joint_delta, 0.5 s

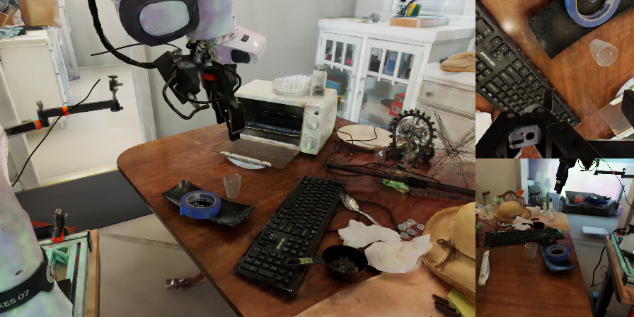R joints 11 -30 1 -152 17 136 -5, 419 125 282, 19 25 -95, -12 97 23, 65. Camera 226 -481 542, 30 84 -46, 94 -34 -1

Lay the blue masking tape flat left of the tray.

R521570571482474558527474
